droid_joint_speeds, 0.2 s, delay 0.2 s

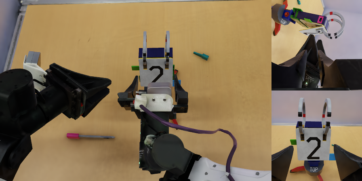R joints 66 104 57 66 64 -18, 318 34 247, 99 2 14, 1 -100 2, 83. L joints -15 55 54 -26 18 -79, 286 144 280, 75 -51 -43, 33 -27 90, 25. Camera 2 -2 854, 43 12 -90, 6 -99 -10

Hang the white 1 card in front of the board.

[0.00, 0.00, 0.01, 0.00, 0.00, 0.00, 0.00, 0.00, 0.00, 0.00, 0.00, 0.00, 0.00, 0.71]
